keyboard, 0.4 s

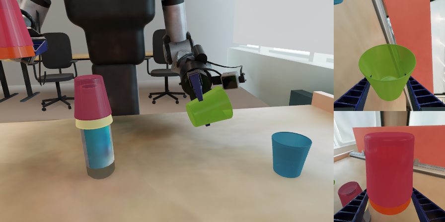R -301 27 465, 53 14 -84, -84 0 -54, 77. L 79 167 495, 5 19 -98, -27 -94 -20, 66. Camera 311, -1 31 95, 100 3 0

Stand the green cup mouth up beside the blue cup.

R> x27 L> d5 f6 s1 i1 l7 x16
